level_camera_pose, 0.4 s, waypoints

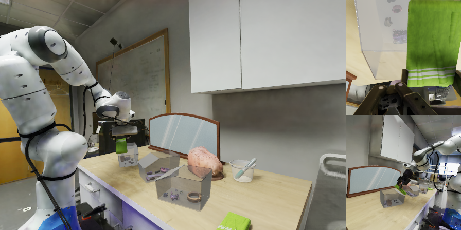R -337 193 1065, -24 78 57, -93 -1 -37, 64. Camera 352, 0 4 100, 100 3 0
R416548516476578557407499463064

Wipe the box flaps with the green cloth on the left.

R426550523477578558407499463024
